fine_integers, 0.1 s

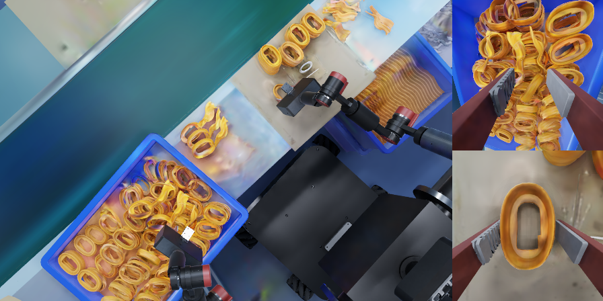R 500 -225 21, 34 1 -94, -2 -100 -1, 60. L 441 371 217, 20 -13 -97, -98 -10 -18, 36. Camera 486 121 1530, 2 -3 -100, -73 -68 0
49968,-22497,2072,-30851,283,-5365,6013,44056,37129,21691,-22735,20861,-3681,3619

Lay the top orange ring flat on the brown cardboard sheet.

50014,-22521,2105,-30910,267,-5303,7000,44049,37152,21692,-22733,20859,-3675,3630
